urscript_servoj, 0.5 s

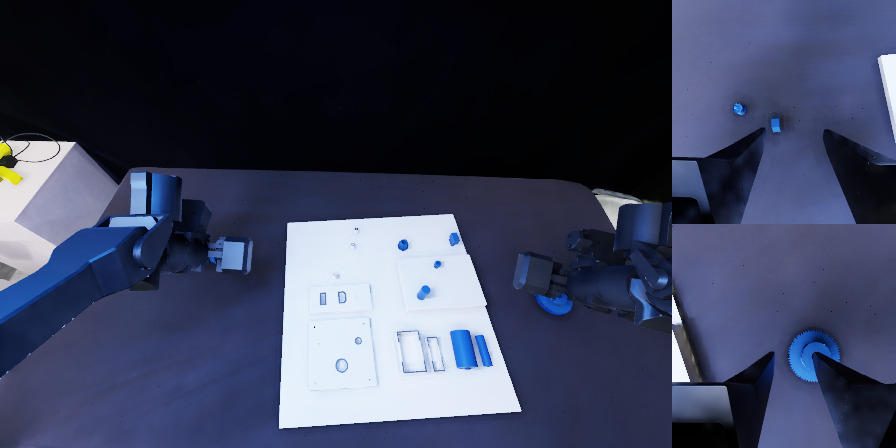R joints -17 101 65 -31 0 1, 380 -365 54, 38 -12 -92, -31 -95 0, 35. L joints 2 105 71 -28 0 5, 436 267 63, 46 1 -89, -4 -100 -3, 52. Camera 186 22 548, 55 2 -84, 1 -100 -1
servoj([-0.2893, 1.7551, 1.1305, -0.5365, 0.0075, 0.0176]) # right
rq_move(151) # right
servoj([0.0398, 1.8391, 1.2370, -0.4857, 0.0064, 0.0918]) # left
rq_move(100) # left

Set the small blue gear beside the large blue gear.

servoj([-0.2667, 1.7676, 1.1555, -0.5410, 0.0101, 0.0211]) # right
rq_move(152) # right
rq_move(101) # left
